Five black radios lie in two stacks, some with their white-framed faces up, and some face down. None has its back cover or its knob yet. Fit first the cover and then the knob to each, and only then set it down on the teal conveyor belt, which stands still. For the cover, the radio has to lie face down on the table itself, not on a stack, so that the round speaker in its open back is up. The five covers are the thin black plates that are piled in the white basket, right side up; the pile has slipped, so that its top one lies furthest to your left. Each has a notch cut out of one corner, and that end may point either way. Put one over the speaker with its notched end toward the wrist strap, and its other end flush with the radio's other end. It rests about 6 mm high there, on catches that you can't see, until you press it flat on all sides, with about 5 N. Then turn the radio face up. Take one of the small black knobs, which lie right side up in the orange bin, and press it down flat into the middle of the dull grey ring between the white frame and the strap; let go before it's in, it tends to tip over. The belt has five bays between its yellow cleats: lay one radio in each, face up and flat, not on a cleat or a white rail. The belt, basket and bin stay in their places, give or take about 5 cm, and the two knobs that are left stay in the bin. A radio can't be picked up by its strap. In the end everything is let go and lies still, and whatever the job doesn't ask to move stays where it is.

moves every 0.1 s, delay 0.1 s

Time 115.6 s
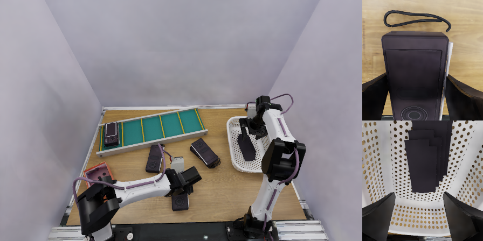C551 R590697376499597525599499510073 L496714312503592539600494506076

R501541495494496498500 L488509502501500507490
R500529493494496499500 L489506502501499507490
R499522491493496500500 L488506501501499507490
R497521488492496500500 L487507501501499507490
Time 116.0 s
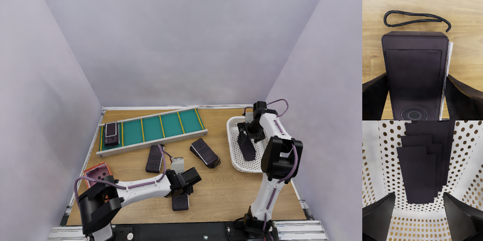C551 R591705377501597525599496511073 L496716312504592540600493506076

R496522486491496501500 L488506501501499507490
R496522485491496501500 L489504500500500506490
R497520485491497501500 L491503498500500505490
R497515488493498501500 L493501498499500503490
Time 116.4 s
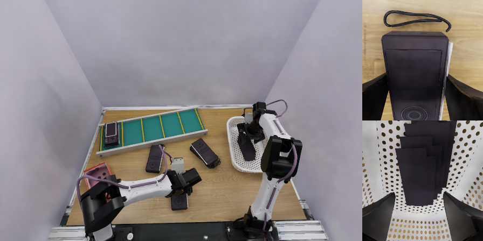C551 R591707376500597523599497513073 L495717313500591541600497506076

R498506492496499500500 L496500498
R499500495 L498500499
R499498496
R500497498
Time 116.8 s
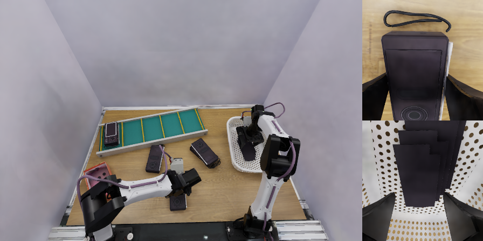C551 R591711374500598518599497514073 L493717313498591540600500506076

R500497499
R500497500
R500497500
R500497501
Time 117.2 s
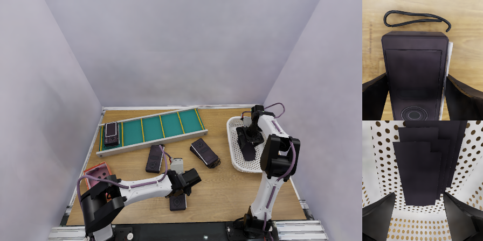C551 R591711373500598517599498514073 L493717313498591540600500506076

R500497501
R500497501
R500497501
R500497501
R500497501
R500505501 L500504500
R500513502 L500508500499500501490
R500513502 L500508500
R501508505 L502507500
R501504507 L502504500500500499514
R501503506 L503502501500500499512
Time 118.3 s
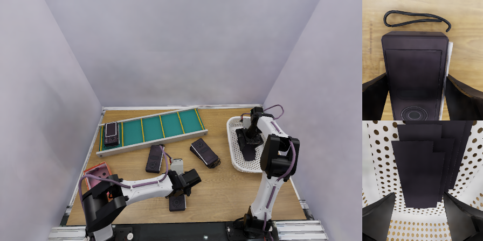C551 R591713372500599516599498514073 L492719312496592540600501506076

R501503505 L503502501500500499510
R501503505 L502502500
R501503504 L502502500
R500503502 L502502500
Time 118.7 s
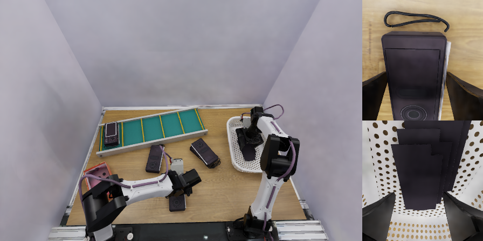C551 R591713373500598518599497514073 L493719313497592540600501506086

R500503501 L501502500
R500503500 L500490499
R500503499 L500478499
R500503499 L500463499
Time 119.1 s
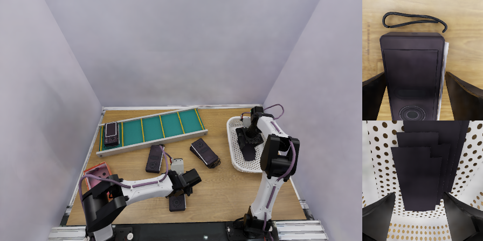C551 R591713374500598519599497514073 L493719313497592540600501506086

R500503499 L501448500
R500503499 L484442508497494499500
R500503499 L465441514494488499500
R500503499 L440456523489480499500
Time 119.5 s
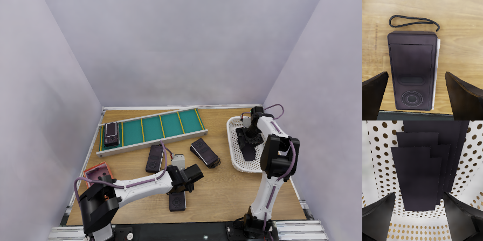C551 R591713374500598519599497514073 L494708315497592540600500508086

R500502499 L425471526485475499500
R499505499 L420484522482473498500
R500508500 L423488518481474495500
R500511500 L433489511483477493500
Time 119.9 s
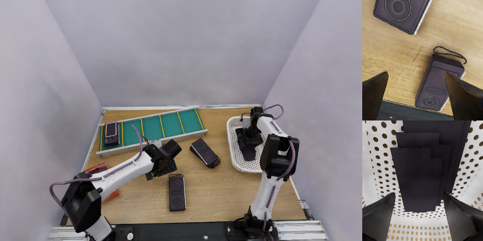C551 R591714373500598518599497514073 L472700327489596527593500537086

R500513500 L443488507485480491500
R500509501 L461487502489486492500
R500504502 L475487499492490492500
R500501502 L491487497496496494500
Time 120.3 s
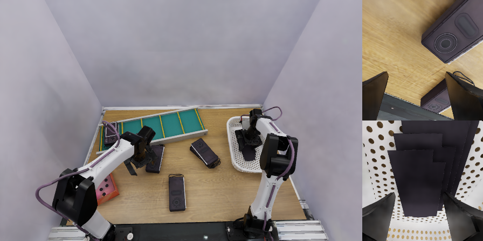C551 R591717373500599517599498514073 L452700332489599511581502559086

R500501502 L499488496498499495500
R500501502 L503488495499501496500
R500501502 L502488496499501497500
R500501502 L501488496
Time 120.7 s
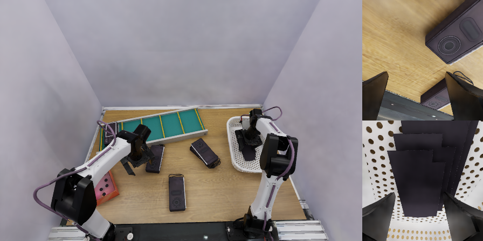C551 R591717373500598517599497514073 L451699332492599509580501560086

R500501502 L501488497
L501489498
L500492498
L500496498
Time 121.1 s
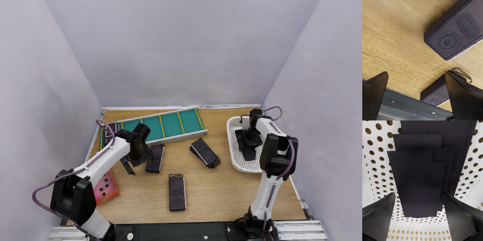C551 R591718373501598518599497514073 L452697332494599509580500560086

hold
hold
hold
hold
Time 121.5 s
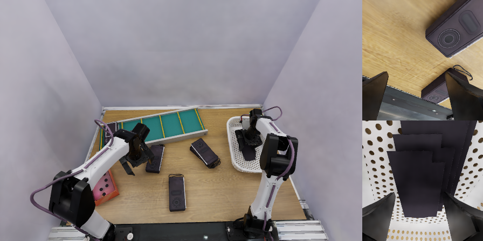C551 R591718373501598518599497514073 L452696331494600508580500560086

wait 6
R500501500500500501477
R500501500500500501477
R498501499500500501483
R497501498499499502488
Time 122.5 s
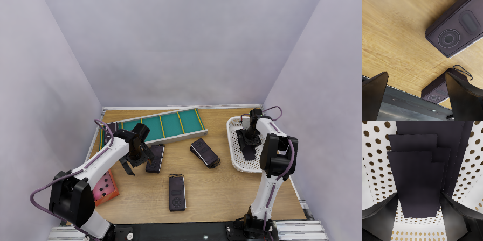C551 R592718374502598519599496514062 L452696331494600508580500560086

R497501498499499502488
R498501498499500502488
R497501498
R496501498
R497481498
R497462498
R497433498
R501408501
R486401492
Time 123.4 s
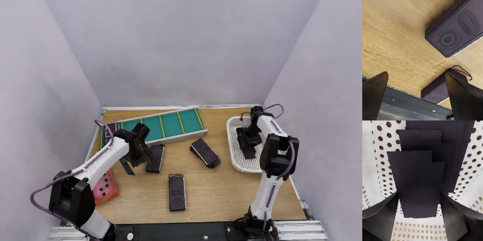C551 R590710375498598518599500515062 L452696331494599508580499560086

R470407476499501497490
R443439456496502498490
R425457447496502497490
R420470447500504496490
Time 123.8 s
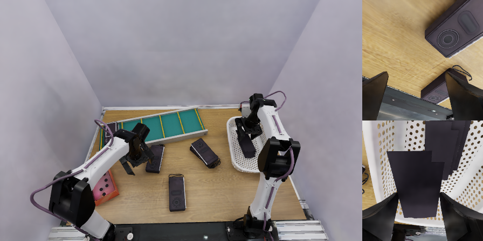C551 R579692372496598517599502517062 L452696331494599508580499560086

R424479450502506495490
R430485456505509494490
R433488461507510494490
R434488462509511494490
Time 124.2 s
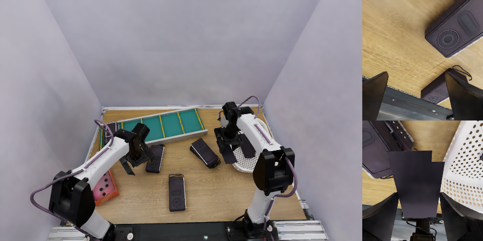C551 R551691354495599510598503520062 L452696331494599508580499560086

R433488462509511495490
R435488460510511496490
R436489460510512497490
R438490457510512497490
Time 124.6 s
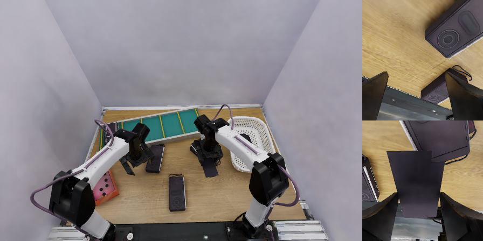C551 R526693339498600509598500520062 L452696331494599508580500560086

R438489457510512498490
R439491457510512498490
R439494458509512498490
R447505469509512498490
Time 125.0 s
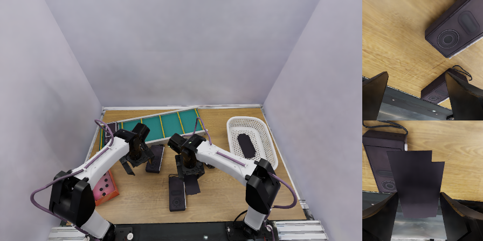C551 R504694320500599511598498519062 L452696331494599508580500560086

R457514477509512498490
R478517494509511498490
R490517506510509499490
R500509514510507499490
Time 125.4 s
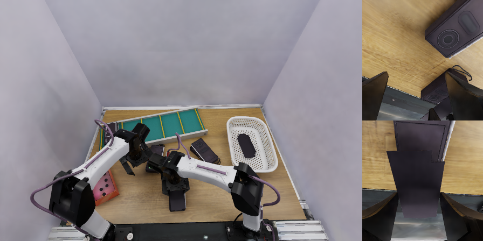C551 R490702309502599511599496515062 L452696331494599508580500560086

R503502515509505499490
R502495515509504499490
R503492514509503499490
R505493513508503498490
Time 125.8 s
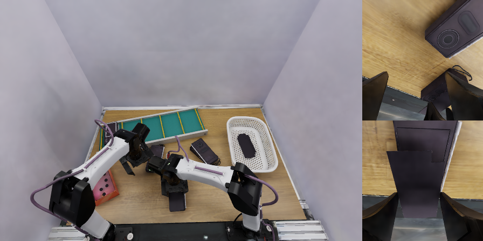C551 R489705309501599512599497512062 L452696331494599508580500560086

R506493513508503498490
R505493512507503498490
R505492510506502499490
R503492507505501499490
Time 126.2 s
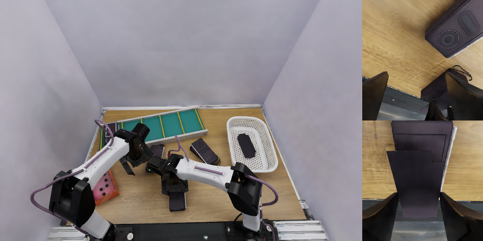C551 R490705311503599516599495510062 L452696331494599508580500560086

R502492505503501500490
R500492503
R499493501
R498493501
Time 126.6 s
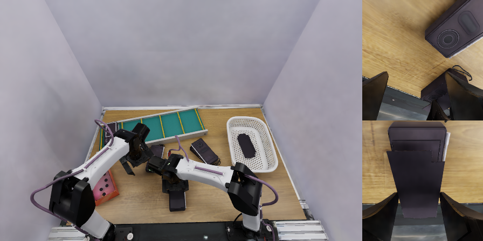C551 R491705312505598519599493509062 L452696331494599508580500560086

R498493501
R498494501
R499497500
hold
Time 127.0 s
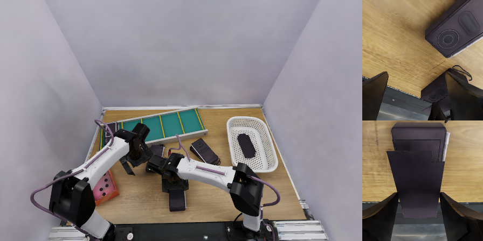C551 R490703313503598520599495509062 L452696331494599508580500560086

R500502498
R500502498
R500502499
R500502499
R500502499
R500502499
R500502499
R500502499
R500502499
R500510498498500500490
R500519498497501500490
R500524498497501499490
R501528498497501499490
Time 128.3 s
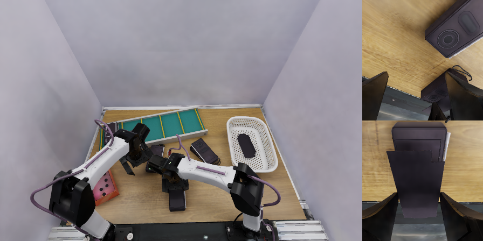C551 R491703313503598519600495509062 L452696331494599508580500560086

R499527499
R499529499
R499525499
R499520499
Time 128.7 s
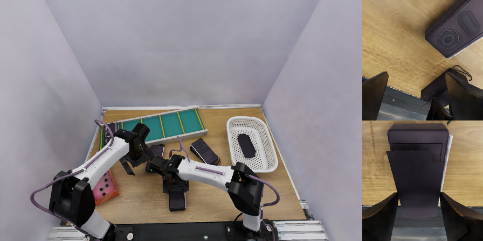C551 R491707312502598518600496508062 L452696331494599508580500560086

R500517499498500498525
R501515498498500497525
R502515498498500497521
R502515498498500497500
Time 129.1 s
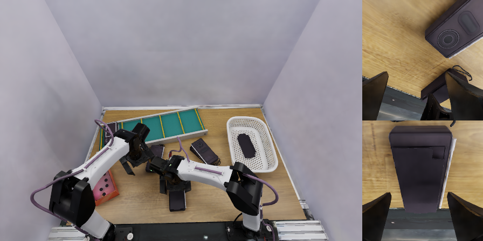C551 R490708313502598518600497508086 L452696331494599508580500560086

R502513498498500497500
R502508498
R501503499
R500487500
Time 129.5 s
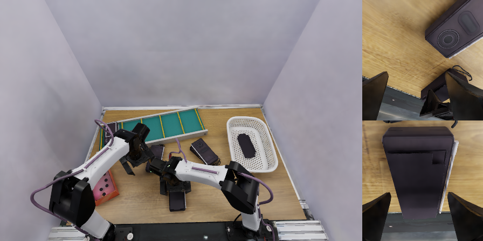C551 R491712312504599516599494508086 L452696331494599508580500560086

R500474500
R500467500
R498462501
R500478500502500502460
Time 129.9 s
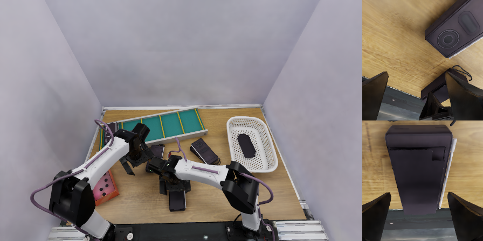C551 R490709312505599516599494508086 L452696331494599508580500560086

R502494500502500502460
R502504500503501502460
R501509501504501503484
R497507503504501504489
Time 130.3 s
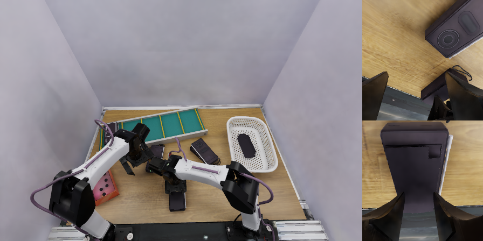C551 R491710312507599515599492508039 L452696331494599508580500560086

R496505504504500504500
R499507503503500501500
R503512502502500498500
R509520500501500495500
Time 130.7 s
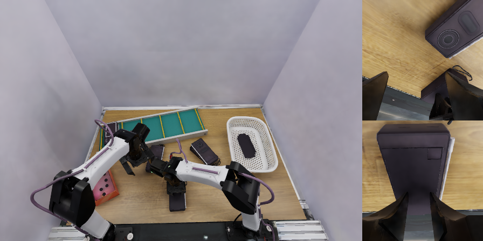C551 R492712312505599516599493508032 L452696331494599508580500560086

R514528498500500492500
R520536495499500489500
R527544493497500485500
R527544493497500484500
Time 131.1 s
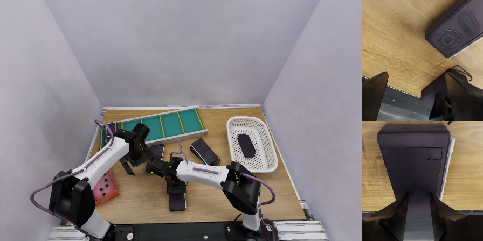C551 R492712312504599516600494508032 L452696331494599508580500560086

R525542494498500485500
R516530497499500490500
R507518501501500495500
R500508503502500498500
R496499504503500501500
R496482504503500501500
R496464504503500501500
R502445512503507512500
R509430520503515522500
R522433527502524535500
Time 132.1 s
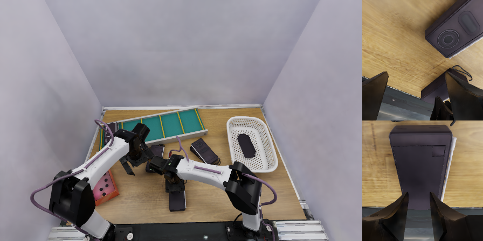C551 R490706314500599517600499505032 L452696331494599508580500560086

R526438532502530544500
R525451532503530550500
R517456534506529554500
R516454537511525557540 L518502494499506502500
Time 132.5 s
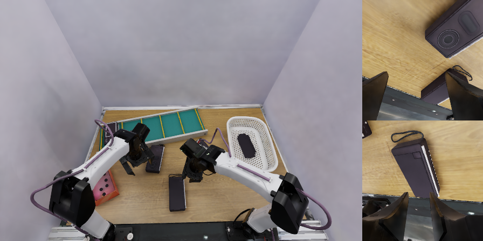C551 R506691323472593523590533473032 L452696331494599508580500560086

R519446540517522560540 L536504488499513503500
R528435541525518560540 L561506479498521505500
R536427540533515559516 L578505474498526505500
R544420531542508551511 L584502473499526505500
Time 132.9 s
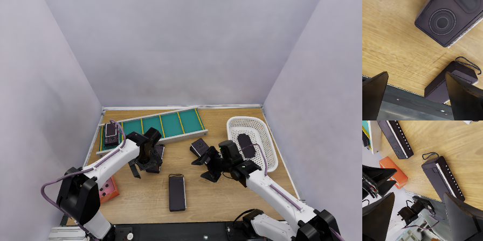C551 R522685334443568546549573453079 L463700326491599506589505546086

R550416522549503544500 L583501471500525505500
R548417509552497532500 L572501470500522505500
R546422499553493522500 L563500470500520505500
R530443491545491512500 L545498477500514504500
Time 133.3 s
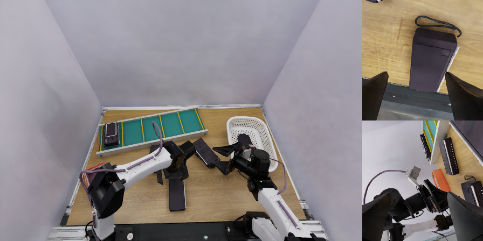C551 R541672344436523573507597475085 L490703316489599508598510515086

R519465487536491506500 L532495484500510503500
R507476485528492501500 L510503492500504502500
R499478485522493498500 L494510498
R494474487519494496500 L487515500
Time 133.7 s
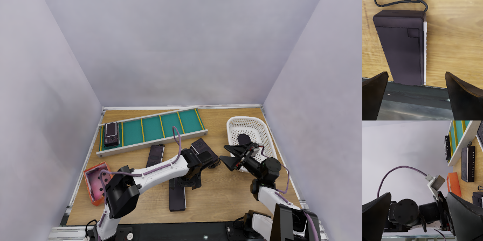C551 R549666344433500574496600496085 L500705310487599509599513503086

R496478491515496496500 L487516501
R497485494510498497500 L496504505503499497500
R498488496508498498500 L503494508504500495500
R499490497506499498500 L506489507504500495500
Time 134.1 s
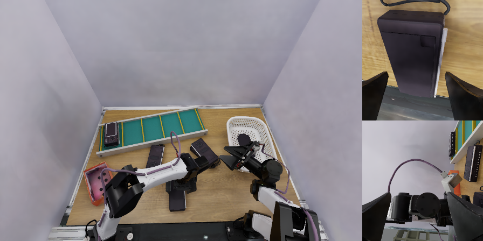C551 R548662341430494571497600506085 L495713308482598506598518503086

R500492498505500499500 L504487506504500496500
R500495500 L503487505503500496500
R501497501 L503487505503500496500
R501499502 L502488504502500497500
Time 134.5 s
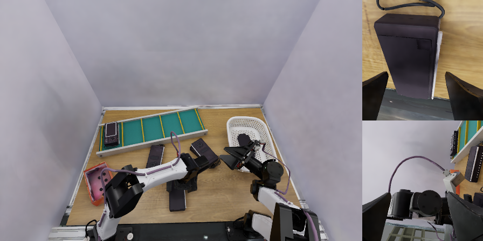C551 R547660340429491570498599511085 L496713309484598508599516504086

R501500502 L502490503502500497500
R501500502 L501494502
R501500502 L501498501
R501500502
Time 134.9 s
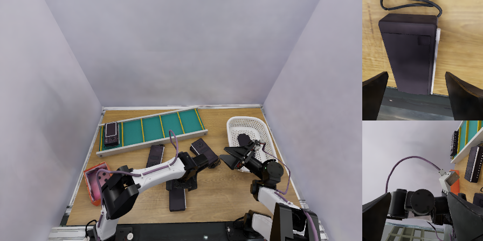C551 R547660340429491570498599512085 L496710310486599510599513504086

R501500502
R501500502
R501500502
R501500502
hold
L496507498
L492514496500499501500
L488519495
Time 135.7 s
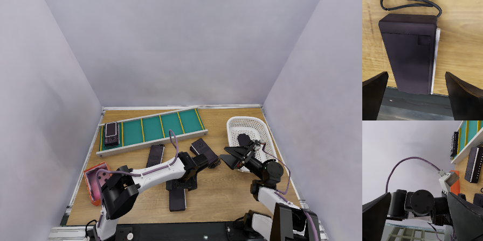C551 R548660340429491570498599511085 L496710310486599510599513504086

L487520494500498500500
L493515497
L499511500501498498500
L503509501502499493500
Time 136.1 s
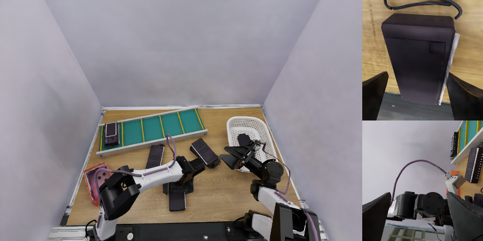C551 R548660340429491570498599511085 L492716308484598509599515504086

L502510500501499489500
L501510499501499487500
L505506500500499486500
L507503500500500489500
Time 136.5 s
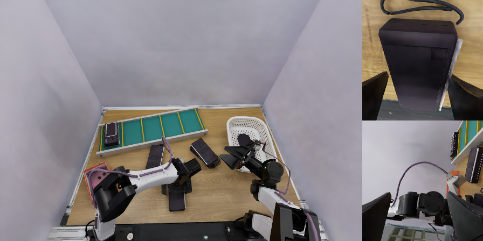C551 R548660340429491570498599511085 L491718308492599511600508506086

L507503498499501493500
L506503497498501495500
L505503495498501496500
L503503495498501497475
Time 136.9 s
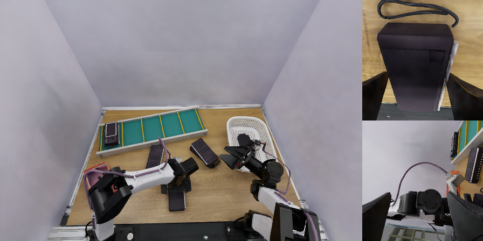C551 R548660340429491570498599511085 L492719309497599512600502506086

L502502495498500498475
L502500497499500499482
L502500497499500499486
L501500498499500499486
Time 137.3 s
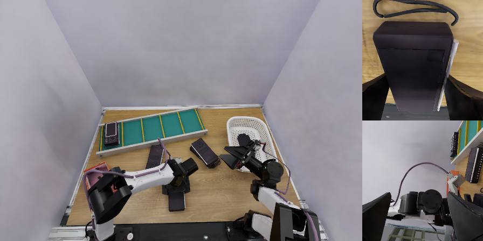C551 R548660341429491570498599511085 L492719309499599511600501506076

L501500498499500500486
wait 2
L501484499
L501467499
L503443504501497491490
L506420511504494482490
L508418520508488467490
L511425528510484457490
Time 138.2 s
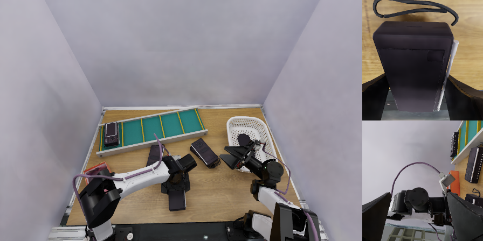C551 R548660341429491570498599511085 L493707308508599510599491508076

L512442530511483451490
L515454530511485448490
R485497496 L521454531514489444490
R471494493502500500500 L526442536519492440490
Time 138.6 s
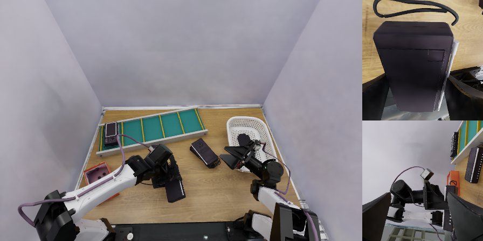C551 R548660341430491570498599511085 L490692314543587524585452522076

R450488486503500498500 L526428537525496437490
R438488482503502495500 L524415537531500436490
R437493481500506491500 L520411531534503440490
R442497485498510488500 L515409526536506444490
